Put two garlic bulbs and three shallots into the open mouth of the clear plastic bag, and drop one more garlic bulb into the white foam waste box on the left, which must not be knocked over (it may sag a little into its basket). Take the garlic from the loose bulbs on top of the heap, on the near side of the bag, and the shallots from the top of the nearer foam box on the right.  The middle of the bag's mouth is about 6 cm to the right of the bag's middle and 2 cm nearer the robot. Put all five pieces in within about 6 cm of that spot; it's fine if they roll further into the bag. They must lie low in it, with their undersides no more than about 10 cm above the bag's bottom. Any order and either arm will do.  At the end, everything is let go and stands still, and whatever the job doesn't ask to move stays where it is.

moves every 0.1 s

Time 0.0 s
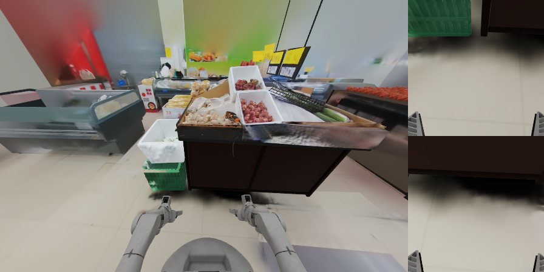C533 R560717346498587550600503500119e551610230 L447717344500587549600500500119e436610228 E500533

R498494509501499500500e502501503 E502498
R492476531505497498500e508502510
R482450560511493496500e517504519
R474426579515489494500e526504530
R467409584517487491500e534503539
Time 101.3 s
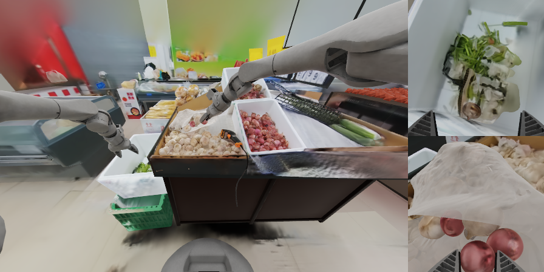C532 R500583425455573551575501566038e585504315 L377632396486591538594500535091e398507295 E500533

R501504500500500500514
R502501501500500500510
R502501501
R502501501
R502501501
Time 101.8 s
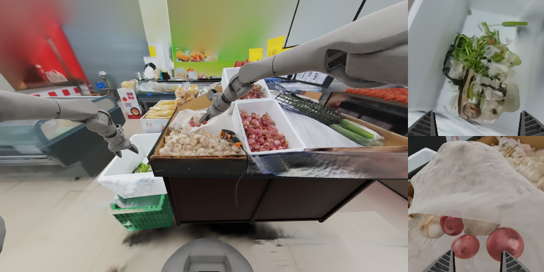C532 R500583425455573551575501566049e586504315 L377632396486591538594500535091e398507295 E500533

hold
R503496497
R505491494
R507487494
R507486494
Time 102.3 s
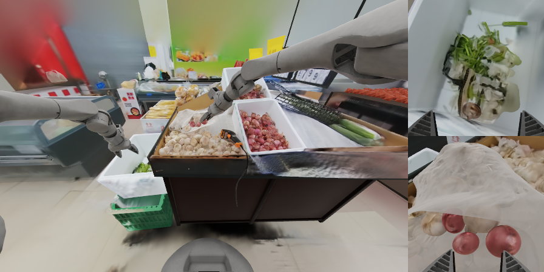C532 R502581424455573551575501566049e587502314 L377632396486591538594500535091e398507295 E500533

R506487494
R504487493501501500521
R502487491500501500521
R500486491500500500511
R500485491
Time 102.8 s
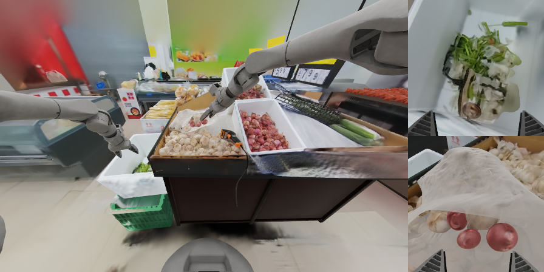C532 R504576420456573551576500565069e590498311 L377632396486591538594500535091e398507295 E500533

R499485490
R499489494
R499494498
R498497499
R498498499
R498498499
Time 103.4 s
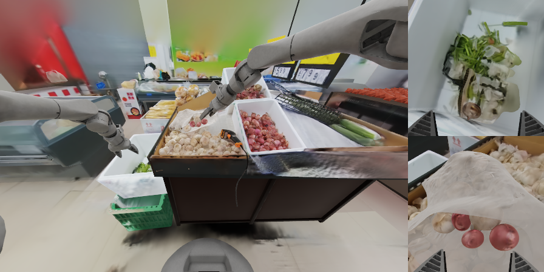C532 R504572418456573551576500565069e592495309 L377632396486591538594500535091e398507295 E500533

hold
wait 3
R510491493499504499500e504491494
R529474474496510497500e513474479
R543462454493513495500e520463466
R538466457495510495500e517468468
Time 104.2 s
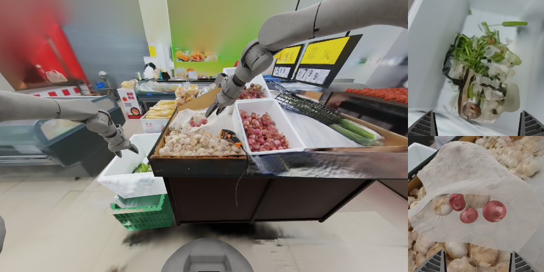C532 R514563405466579551584501555069e596487302 L377632396486591538594500535091e398507295 E500533

R519481479499504497500e509484483
R506494496
hold
hold
hold
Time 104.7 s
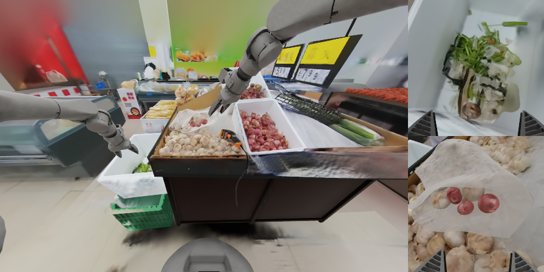C532 R517560402468580551585500553069e598484298 L377632396486591538594500535091e398507295 E500533

hold
hold
hold
hold
hold
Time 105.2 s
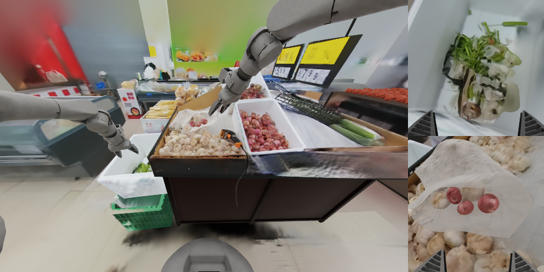C532 R517560402468580551585500553069e598484298 L377632396486591538594500535091e398507295 E500533

hold
hold
hold
hold
hold
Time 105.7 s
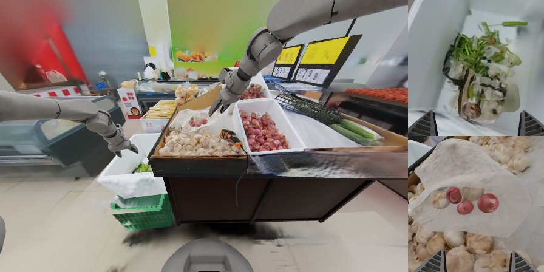C532 R518560402468580551585500553069e598484298 L377632396486591538594500535091e398507295 E500533

done
